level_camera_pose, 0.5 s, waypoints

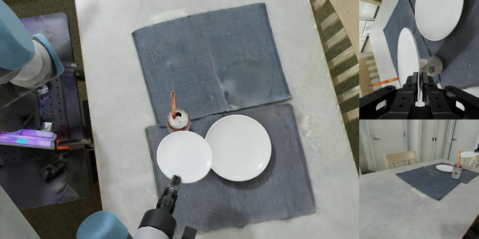R -10 920 47, 27 61 74, -21 79 -57, 5. Camera 1132, 0 98 22, 100 0 0
R498730262527561574479579443005

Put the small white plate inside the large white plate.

R530757273543562566467579448000
